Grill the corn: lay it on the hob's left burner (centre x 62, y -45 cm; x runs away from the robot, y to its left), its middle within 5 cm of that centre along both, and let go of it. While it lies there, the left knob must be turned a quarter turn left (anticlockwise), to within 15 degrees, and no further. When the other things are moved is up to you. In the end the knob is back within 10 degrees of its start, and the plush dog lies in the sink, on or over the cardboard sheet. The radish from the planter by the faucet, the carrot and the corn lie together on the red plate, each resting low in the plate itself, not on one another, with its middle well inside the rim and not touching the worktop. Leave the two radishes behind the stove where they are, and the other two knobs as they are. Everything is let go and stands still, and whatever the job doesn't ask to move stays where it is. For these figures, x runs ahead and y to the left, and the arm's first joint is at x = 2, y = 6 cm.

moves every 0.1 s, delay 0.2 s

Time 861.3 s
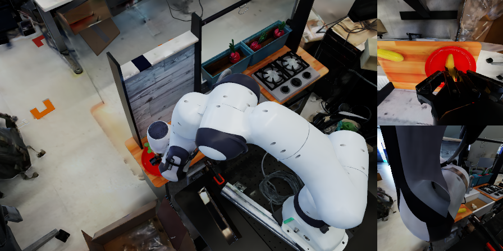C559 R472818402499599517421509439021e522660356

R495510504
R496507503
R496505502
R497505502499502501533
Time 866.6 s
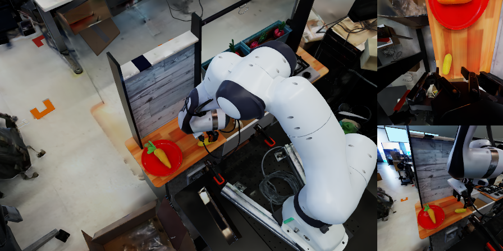C559 R518808427500600500453500588069e539647373

R503497499501506500500
R503497500501505500500
R503497500501504500500
R504497501501504499500
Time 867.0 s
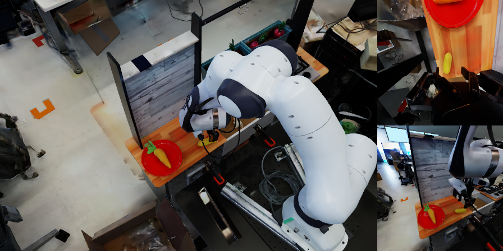C559 R518808427500600499456501590069e540646374

R503497501501503499500
R503498502
R503499502
R503499502
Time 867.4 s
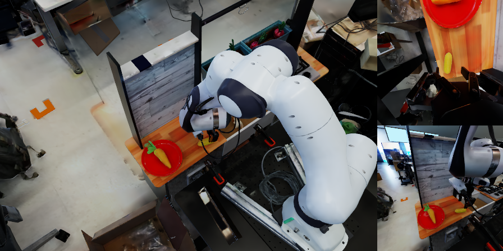C559 R518807426500600499460501591069e540646374

R502500503
R501500503
hold
hold
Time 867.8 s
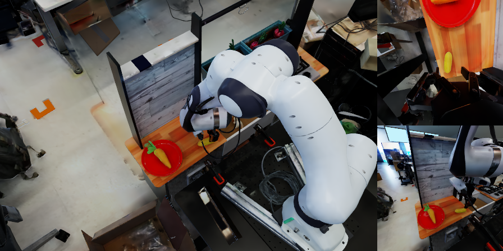C559 R519807427500600499460501592069e540646373

hold
hold
hold
hold
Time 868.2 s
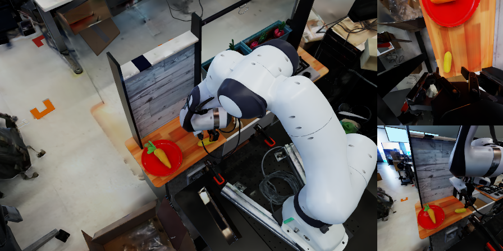C559 R519806427500600500460500592069e540646373

hold
hold
hold
hold
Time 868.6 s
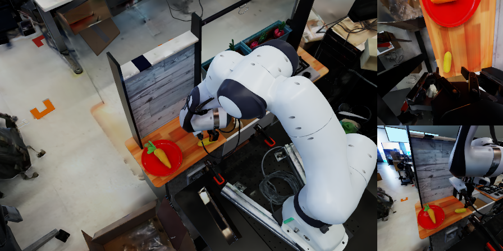C559 R519806427501600500460500591069e539646373

hold
R500507500500501500500
R500512500
R500525500500503500500
R499537501500504501500
R496541502500504501500
R494541504500504502500
R493537505500504503500
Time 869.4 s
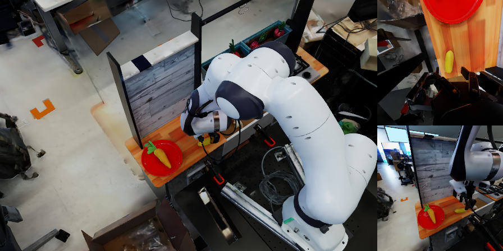C559 R521812426502600500461501592069e538650375

R491532505500503503500
R491526505499503503500
R491522505499503503500
R491516504499503503500
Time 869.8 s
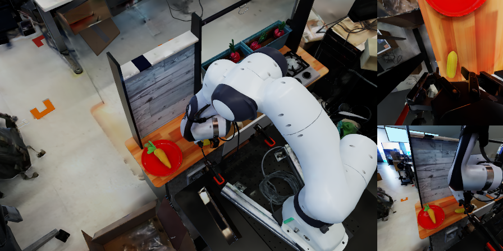C559 R521821426503600500462501592069e537657378

R492511503500503504500
R492508503500503504500
R493506502499502503500
R493505502499502503460
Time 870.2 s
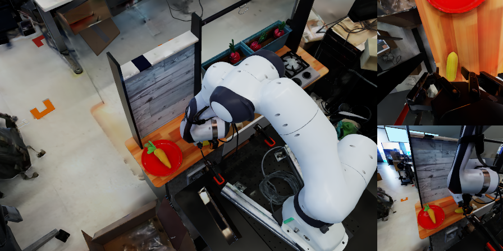C559 R521823427503600501462500593069e536660379

R493505502499502503460
R494505501499501503460
R497504501499500502460
R499503501499499501460
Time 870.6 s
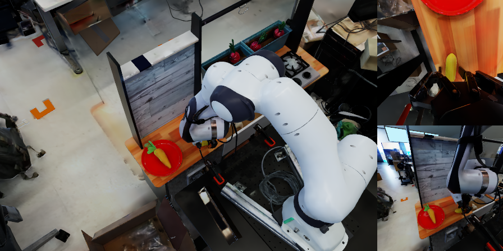C559 R519824427501600500465500594046e537660380

R500501501500499500463
R500501499500499500470
R500501498500499500471
R500501498500500500472
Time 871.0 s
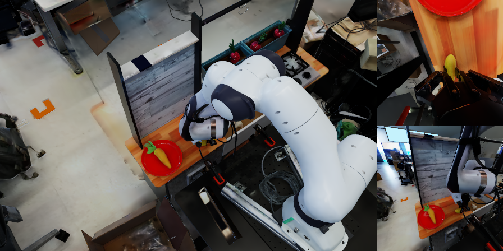C559 R519825428500600500464500593028e537661381

R500501498500500500472
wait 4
R501496499
R501491499
R501478499
R501465499
R501455498
R503448497
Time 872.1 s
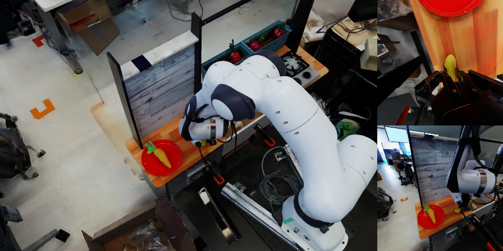C559 R518824428499600500464499593028e537660380

R505452495
R507459494
R508470493
R509478493498501497490
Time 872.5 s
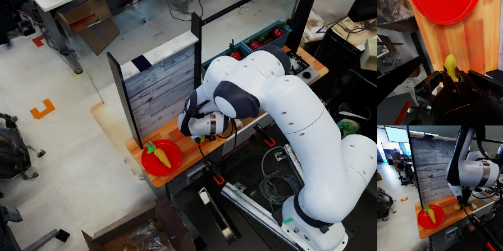C559 R517814429498600501463498593028e538654378

R509483494498501497490
R508485495
R507485496
R506485497
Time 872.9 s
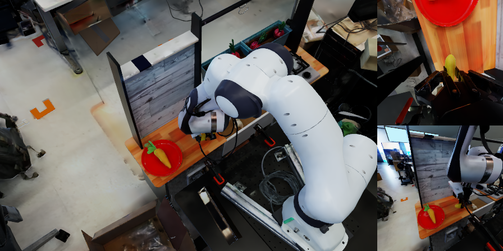C559 R517813428498600501463499593028e539651376

R505486497
R503489497
R502493498
R501498499
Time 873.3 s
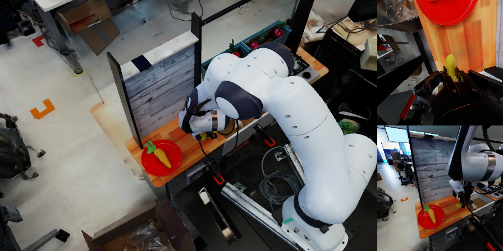C559 R518809428500600500464500593028e539649374

hold
R500503501
R500503502
R499503502
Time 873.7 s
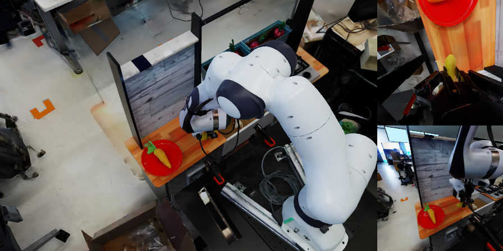C559 R519808427500600499464501593028e539647374

R499503502
R499503502
R499503502
R499503502
R499503502
R502501508
R506499514501499501490
R516494530501498501490
R526489544500496501490
R541486560500494501490
R550483568499493501490
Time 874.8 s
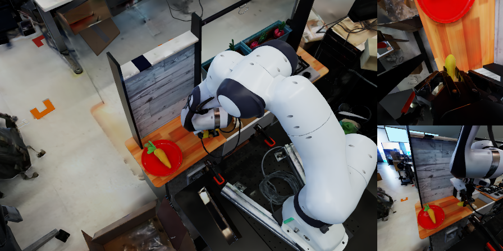C559 R523807432501600501464500593028e541647376

R559484570500493502490
R562487568500492503490
R565491563501492504490
R566494560501492504490
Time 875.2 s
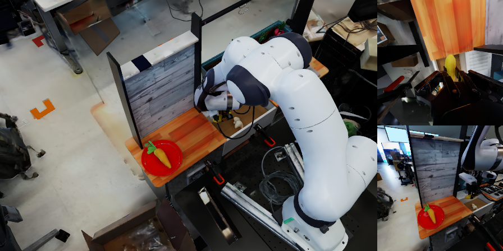C559 R541803453502600502460499591028e550647384

R567498559501492503490
R566500558502491503490
R565503560502491503490
R564505563502491504490
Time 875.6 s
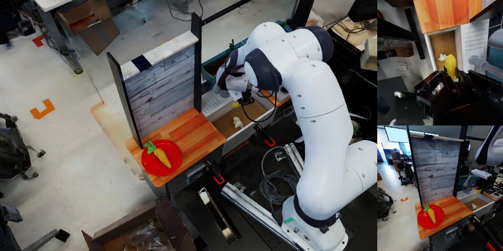C559 R564800470500600504455497589028e563649394

R560508567504491505490
R558510571506491507490
R554514575508491508490
R552517579510491509490
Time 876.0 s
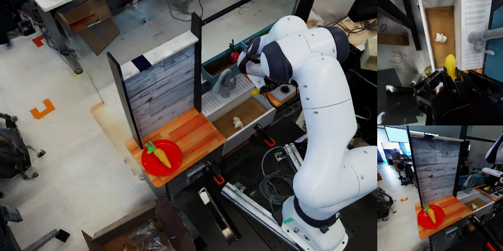C559 R585800488497600507449493586028e577655401

R546519578511491509490
R541521576511492509490
R527528564509493507490
R515534554507494506490
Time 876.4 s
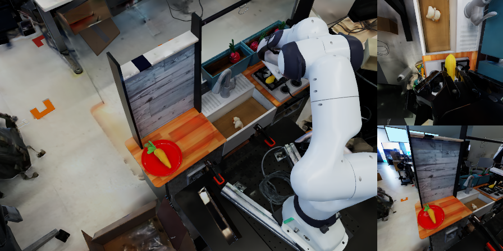C559 R603802508490598515445482581028e591668407

R502535539505496504490
R493534529504496503490
R490528521503497502490
R490522517502498502490
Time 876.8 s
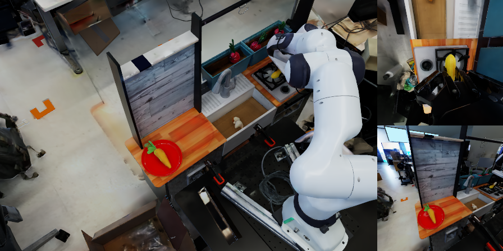C559 R608811518487597519443477579028e598683410

R493513513502499502490
R495506511
R497502508
R497501506
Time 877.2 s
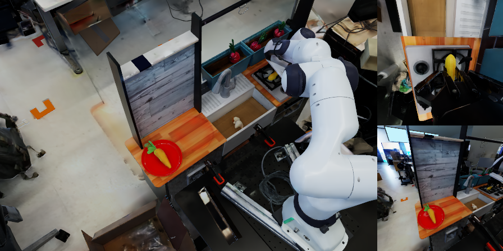C559 R607816521486597520442476578028e598691410

R497502504501500502524
R497502504500500502524
R497502503500500502524
R498501502500500502516
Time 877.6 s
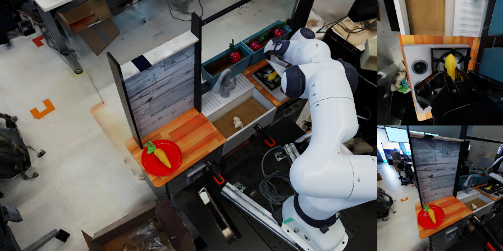C559 R607816522486597520442475577036e598693410

R498501501501500501507
R499500500
hold
hold
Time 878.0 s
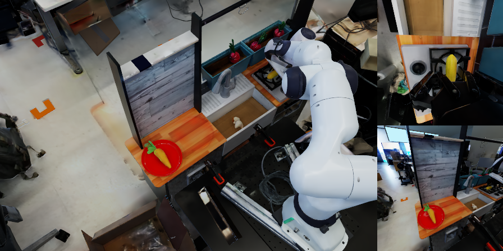C559 R606816522484597520442474578052e599694410

hold
hold
hold
hold
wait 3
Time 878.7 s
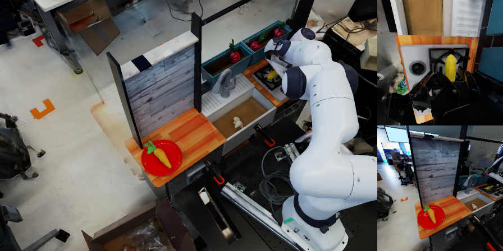C559 R606816523484597521442474578052e599694410

R500501498
R500500498
hold
hold
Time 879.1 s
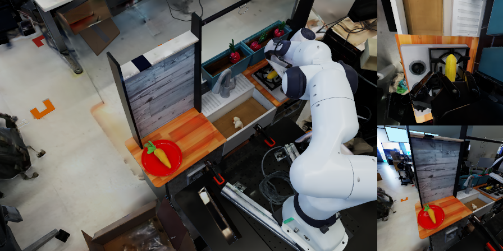C559 R606816522484596521442474577052e599694410

R500493497
R501487496
R505474491
R508462487
R509465484496510500507
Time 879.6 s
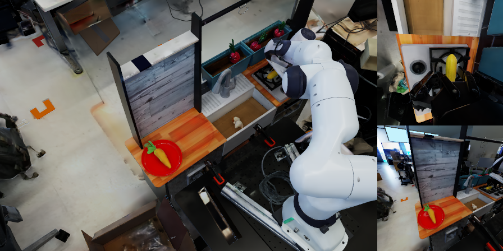C559 R607815522485596522442474577052e599691410

R509471481493519501507
R512482475490532500506
R515491471487541499500
R516496468486546499500
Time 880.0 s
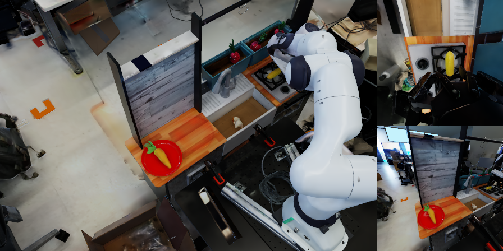C559 R610807519488597520451476584059e598682410

R516497469485548499500
R515497472486548499500
R514498476487546499500
R510500482490539499500
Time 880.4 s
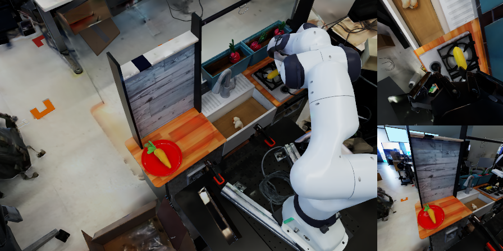C559 R616808510497599510492490599060e593678410

R506503487492533500500
R503514491495523500500
R501524494497514500500
R499527498498508500500
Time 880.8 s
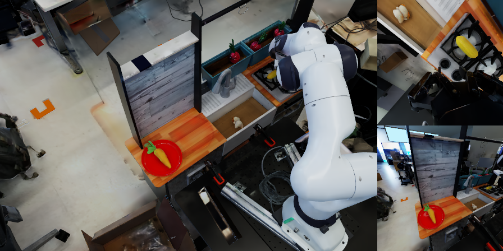C559 R619809504500600501524498597060e591678410

R498526502499505501500
R497521508501504501500
R496517512502504501500
R497514513502504501500
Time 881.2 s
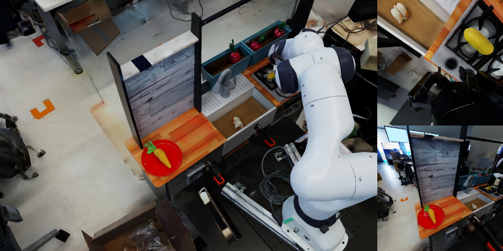C559 R620817500501600498528502596060e591682410

R497513514502504501500
R497510514503504501500
R497507514503504501500
R497504514503504501500
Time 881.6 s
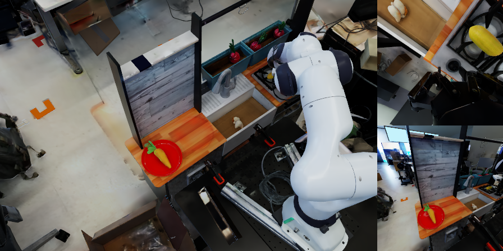C559 R620820499501600498528502596060e591685410

R497502514502503502500
R496501514502503502500
R496502514502503502500
R497501512502503501500
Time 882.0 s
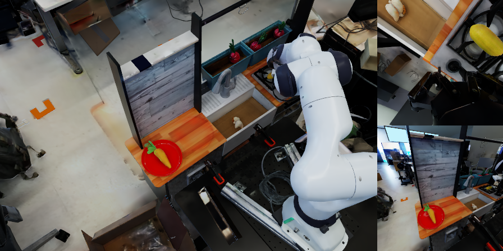C559 R620821500501600498529501596060e591686410

R498500510
R499498507
R499497505
R499497502
